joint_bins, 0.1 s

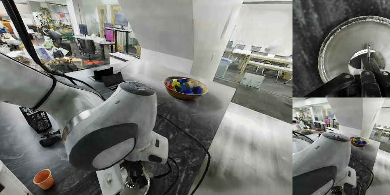R joints -11 3 -10 -134 0 137 5, 475 -178 27, -2 0 -100, 44 90 -1, 3. Camera 308 -288 474, 76 39 -52, 51 -86 9

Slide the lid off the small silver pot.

128 128 128 128 128 128 128 0
